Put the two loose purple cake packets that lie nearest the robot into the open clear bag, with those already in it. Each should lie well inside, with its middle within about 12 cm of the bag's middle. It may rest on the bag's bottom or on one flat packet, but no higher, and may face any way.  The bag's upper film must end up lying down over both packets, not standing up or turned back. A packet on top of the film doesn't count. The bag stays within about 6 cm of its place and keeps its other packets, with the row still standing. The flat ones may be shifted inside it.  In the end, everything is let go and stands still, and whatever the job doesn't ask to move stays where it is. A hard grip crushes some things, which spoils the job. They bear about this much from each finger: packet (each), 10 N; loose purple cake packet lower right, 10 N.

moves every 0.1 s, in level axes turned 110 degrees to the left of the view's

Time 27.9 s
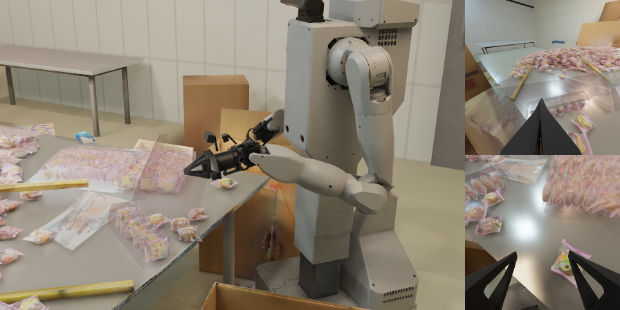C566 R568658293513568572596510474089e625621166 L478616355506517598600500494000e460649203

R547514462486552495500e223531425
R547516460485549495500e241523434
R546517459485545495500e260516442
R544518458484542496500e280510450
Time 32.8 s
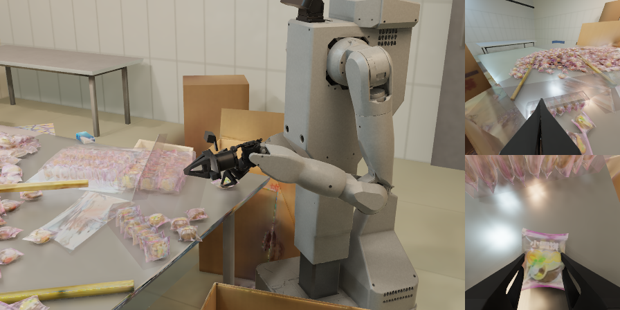C566 R585679286547575548572499431053e551630152 L478616355506517598600500494000e460649203

hold
R500495500
R500490501
R499480503500498500500e493499501
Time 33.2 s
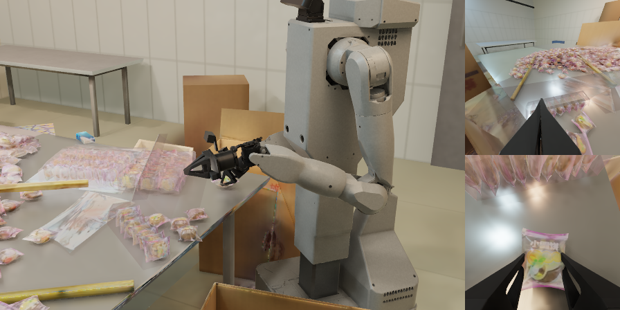C566 R584676286546575548573499431053e551630152 L478616355506517598600500494000e460649203

R499474504500496500500e494499501
R498470506501495500500
R498469507501493500500
R499481505500495500500
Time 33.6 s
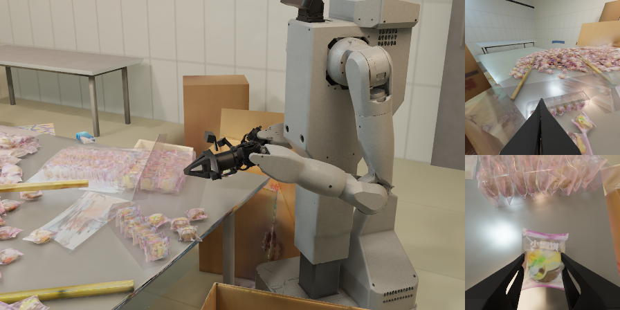C566 R584665288543575551577499437053e551630152 L478616355506517598600500494000e460649203

R501492503
hold
hold
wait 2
R486500508501493500500
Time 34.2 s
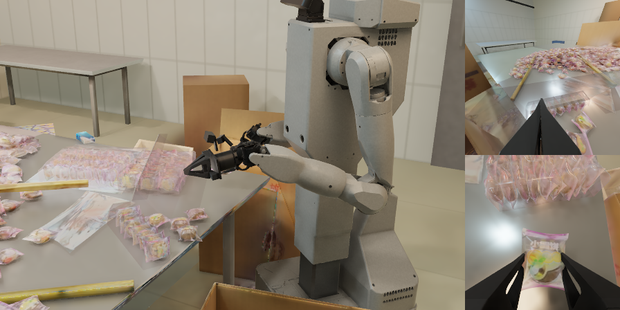C566 R583664289541574552579500438053e552631153 L478616355506517598600500494000e460649203

R473499516501486500500
R478499514500488499500
R483497515501489498500
R477496517501486498500
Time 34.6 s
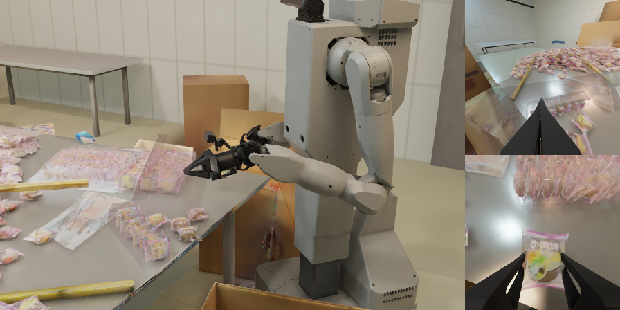C566 R573664294531574559588501453053e559633154 L478616355506517598600500494000e460649203

R479498514501488499500
R481497515501489499500
R477497517501487499500e519509515
R479498514501489499500
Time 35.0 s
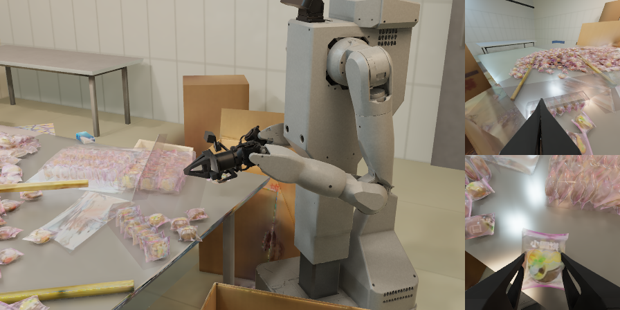C566 R562663300518574565596502471053e567636159 L478616355506517598600500494000e460649203

R481496516501489499500
R477497517501486498500
R480498515501488499500
R481496516501488499500
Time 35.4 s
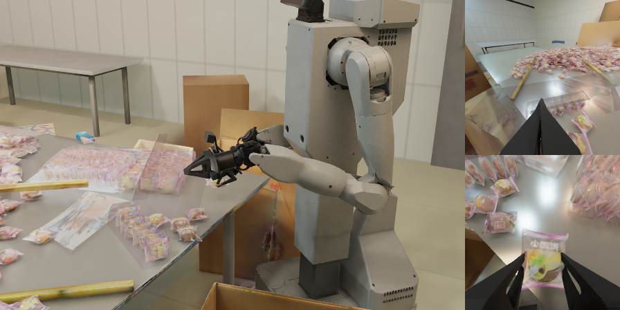C566 R553663306508574567599501487053e575639165 L478616355506517598600500494000e460649203

R478497518501486499500
R480497515502489499500e531507524
R482497516502489498500e534507529
R477497518501486498500
